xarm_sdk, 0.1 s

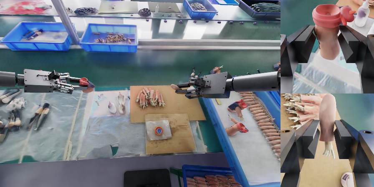R 505 -111 118, 45 47 -76, 88 -37 29, 20. L 549 358 109, 35 -72 -60, -90 -44 0, 32. Camera 205 115 563, 53 -6 -85, -5 -100 4
right.set_servo_cartesian([505.2, -111.3, 117.8, 158.8, -35.5, 80.2])
right.set_gripper_position(201)
left.set_servo_cartesian([549.2, 357.5, 108.9, 179.6, -53.3, -63.3])
left.set_gripper_position(325)

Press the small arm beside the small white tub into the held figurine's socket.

right.set_servo_cartesian([498.4, -109.9, 126.5, 153.3, -36.4, 90.9])
right.set_gripper_position(0)
left.set_servo_cartesian([549.4, 357.6, 109.1, 179.6, -53.3, -63.2])
left.set_gripper_position(0)
